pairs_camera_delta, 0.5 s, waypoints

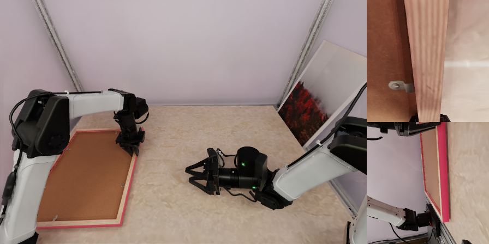R 25 170 538, -96 3 29, 20 78 59, 50. L -203 129 702, 3 86 52, 100 -4 0, 14. Camera 579, 0 -77 -64

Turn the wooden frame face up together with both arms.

R: position x=-63 y=+18 z=+1 rotation rx=+0.0 ry=-0.9 rz=+0.8 grip=-1 | L: position x=+63 y=-10 z=-61 rotation rx=+0.7 ry=+11.4 rz=+0.0 grip=-14
